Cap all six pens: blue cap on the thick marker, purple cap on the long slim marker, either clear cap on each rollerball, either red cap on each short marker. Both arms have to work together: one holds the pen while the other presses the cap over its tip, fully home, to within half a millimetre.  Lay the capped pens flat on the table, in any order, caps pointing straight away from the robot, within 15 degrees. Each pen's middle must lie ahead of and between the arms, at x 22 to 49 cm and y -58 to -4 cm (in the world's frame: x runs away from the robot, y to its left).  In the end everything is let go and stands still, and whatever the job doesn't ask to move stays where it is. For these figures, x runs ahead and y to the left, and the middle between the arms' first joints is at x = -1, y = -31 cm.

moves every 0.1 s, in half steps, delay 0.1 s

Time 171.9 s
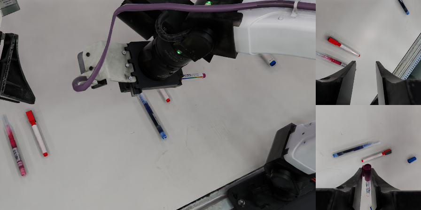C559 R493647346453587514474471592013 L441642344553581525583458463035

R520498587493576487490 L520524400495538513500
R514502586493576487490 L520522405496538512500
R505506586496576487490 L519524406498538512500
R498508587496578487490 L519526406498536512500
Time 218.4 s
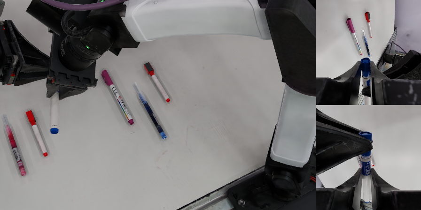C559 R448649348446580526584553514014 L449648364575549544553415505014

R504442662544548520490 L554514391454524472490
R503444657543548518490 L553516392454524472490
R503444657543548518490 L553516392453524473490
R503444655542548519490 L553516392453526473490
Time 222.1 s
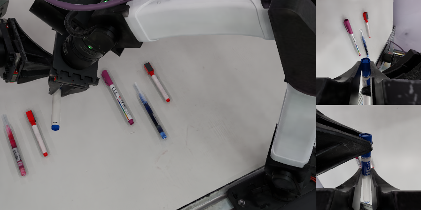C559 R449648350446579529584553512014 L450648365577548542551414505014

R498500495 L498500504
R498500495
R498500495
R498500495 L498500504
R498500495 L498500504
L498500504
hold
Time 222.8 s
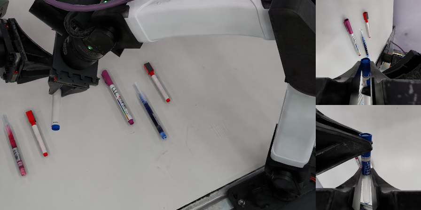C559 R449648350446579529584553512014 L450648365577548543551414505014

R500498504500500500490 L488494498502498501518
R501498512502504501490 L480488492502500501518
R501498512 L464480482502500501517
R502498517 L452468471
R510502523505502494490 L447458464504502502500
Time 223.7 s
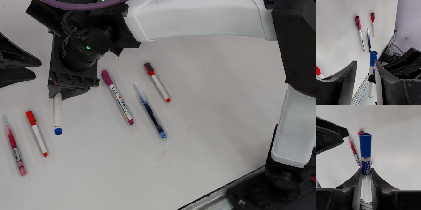C559 R449647348447580526585550519014 L438645361571553546553416513032

R560550558518478448490 L471460408496490512500
R569568558517476441490 L477470400492490512500
R574572558517476441490 L480474400492488512500
R563576553518476444490 L485478398492490512500
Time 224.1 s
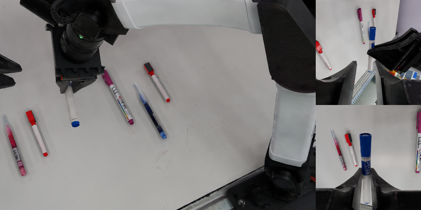C559 R454651351458587526589533533014 L433638351564558551557420519032

R556582549519476447490 L489482395492488512500
R543582543516480456490 L491484396490488511500
R534582538512484463490 L491488396490486511500
R526572533509492473490 L492490397486486509500
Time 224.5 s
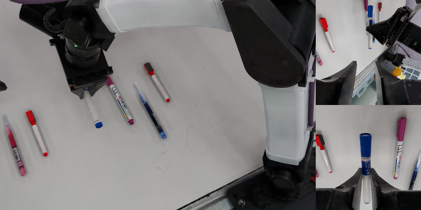C559 R460661354472592527588513545014 L430633338555563555561425525032

R520566531507498481490 L496494403485484508500
R518558530507500486490 L498500420486488506500
R520554526506502488490 L500506430487490504500
R518550525505504487490 L500512439485490503500
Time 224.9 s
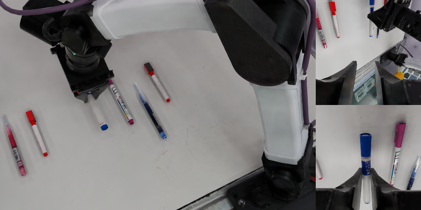C559 R460666355475593528587509549014 L429628327546568558563430532032

R518548525505504487490 L500514444486492502500
R519548523505504487490 L502512449488494501500
R522544523504504488490 L503512459491496500500
R522542523502504488490 L504514462491498500500
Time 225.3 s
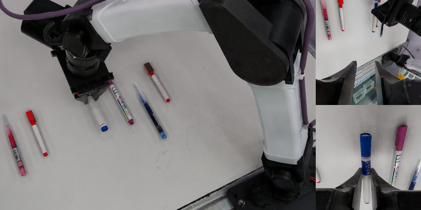C559 R460668356475592529587509549014 L428628321540571558564433538032

R522542523502504488490 L505514464491498500500
R520540522502504488490 L506512463492498498500
R519542519502504488490 L507512461492498498500
R522542518503504486490 L508510463492498498500
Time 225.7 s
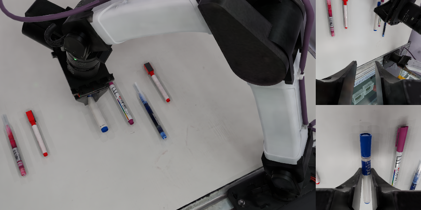C559 R460669356474592529587509549014 L427627318537573558564435541032

R524542519503504486490 L507512470492500498500
R526540520503504486490 L507514477493502496500
R524540519503504486490 L508516480495504497500
R523538521503504486490 L509514482496504495500
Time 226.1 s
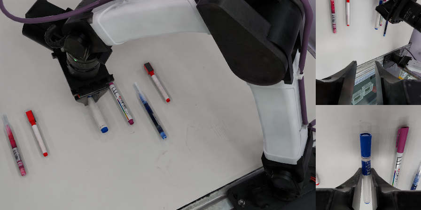C559 R460670356474592529587509549014 L427627316535574557564436543032

R523536521503504486490 L509514482496504495500
R522532518502504488490 L508510484497504496500
R516520513502502492490 L507504490
R511506510 L505500494
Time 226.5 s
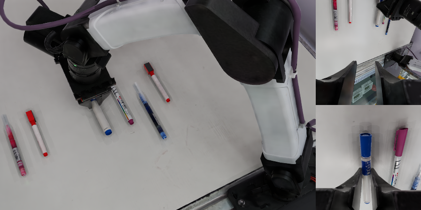C559 R462674356479593530587504549014 L427629315536575555563437545032

R503498508 L505498498
R499498502 L504498500
R498498499
hold
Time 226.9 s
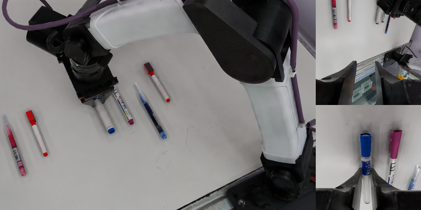C559 R463675358481593531588502548014 L428629314537575555563436544032

hold
hold
R498494499497500501518
R498492499497500501518
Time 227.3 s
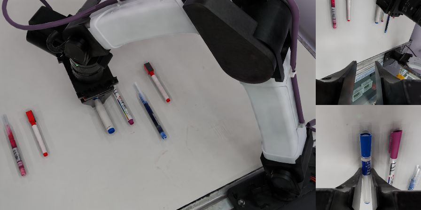C559 R463675358481593531588502548014 L428629314538574555563436544032

R498466499499500502517
R499442497
R501420498500506504500
R499402502503514508500
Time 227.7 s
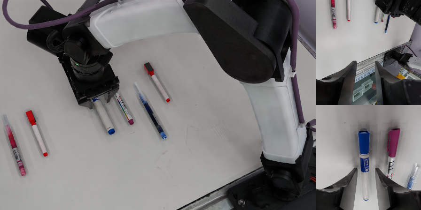C559 R464674358482594530588501548031 L428629314538574555563436544032

R524390510508526515500
R550386517511538519500
R573398524511542519500
R590420526510540516500
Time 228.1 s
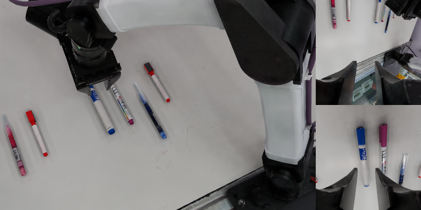C559 R466661360479591535591505540031 L428629314538574555563436544032

R596446523505536512500
R595460520504532509500
R591462520504530509500
R588460521506528510500
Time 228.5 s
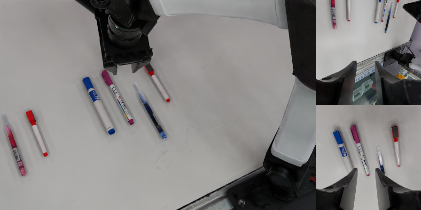C559 R480653365480589542596510525031 L428629314538574555563436544032

R588460521506526510500
R590462522506526510500
R590466522506524510500
R591468520504522509500
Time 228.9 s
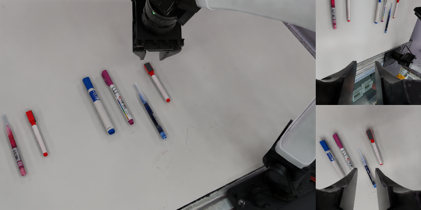C559 R494648371482586548598514511031 L428629314538574555563436543032

R590472517503520511500
R587472515503518511500
R581474513503518513500
R571476510503516513500
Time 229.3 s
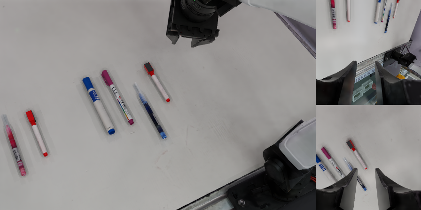C559 R509643377487583554598518497031 L428629314538574555563436543032

R560480506503514513500
R546484501501510512500
R526488498500504509500
R517490498500502509500
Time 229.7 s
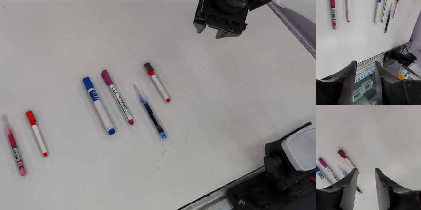C559 R521640381490581557597522486031 L428629314538574555563436543032

R513492496500500509500
R515490497500502509500
R514488498503502508500
R510488498503500508500
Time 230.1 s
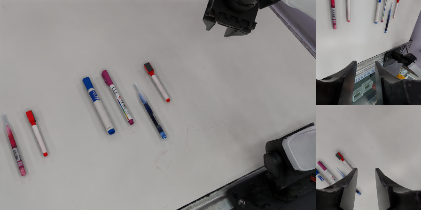C559 R525640382491581558596524482031 L428629314538574555563436543032

R508488497501500507500
R508490497501500507500
R507488499503500508500
R502490496503498508500
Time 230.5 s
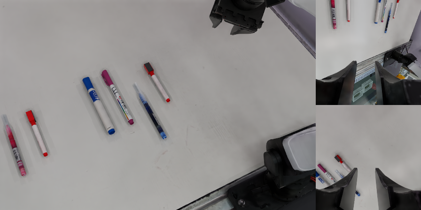C559 R528639382492581559595525480031 L428629314538574555563436543032

R496490494501498507500
R492492494501496507500
R489492495501496507500
R489492495501496507500
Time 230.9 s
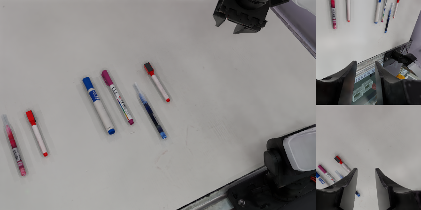C559 R529639383492580559594526479031 L428629314538574555563436543032

R491492495502496505500
R493494496
R495496497
R496498498
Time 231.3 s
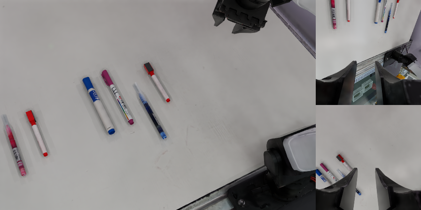C559 R528638382489580559594528480031 L428629314538574555563436543032

hold
hold
hold
hold
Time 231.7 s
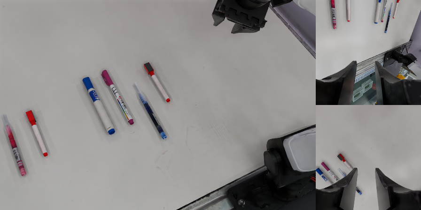C559 R528638382488580559594528480031 L428629314538574555563436543032

hold
hold
hold
hold
